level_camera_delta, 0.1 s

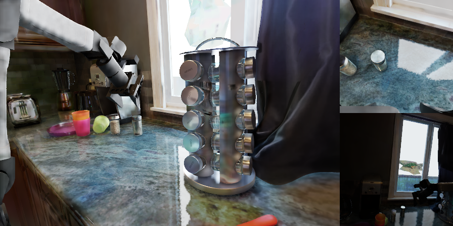R -163 130 701, 28 71 64, 92 -2 -38, 74. Camera 301, -1 23 97, 100 5 0

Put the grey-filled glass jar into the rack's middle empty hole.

R475532543500491502500
